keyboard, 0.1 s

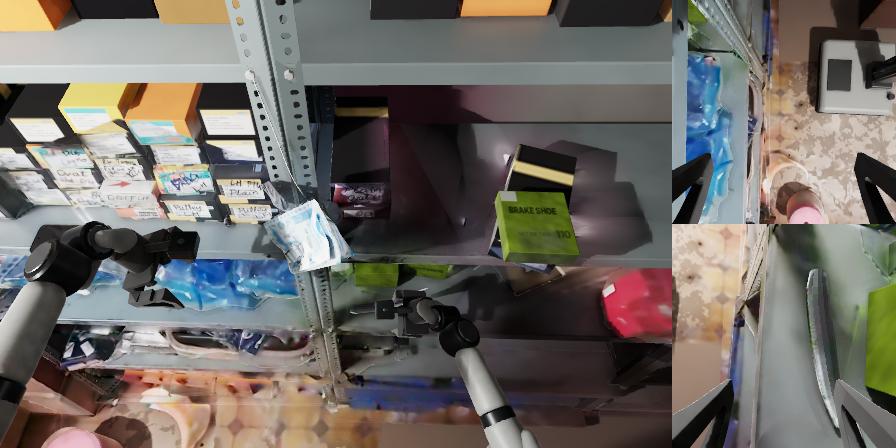R 108 1104 494, -47 85 24, -1 -28 96, 64. L -300 735 402, 44 90 -1, -2 0 -100, 89. Base. Camera 816, -3 82 58, 100 4 0

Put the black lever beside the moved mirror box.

R> a3 r2 w6 q1 x1 L> x1
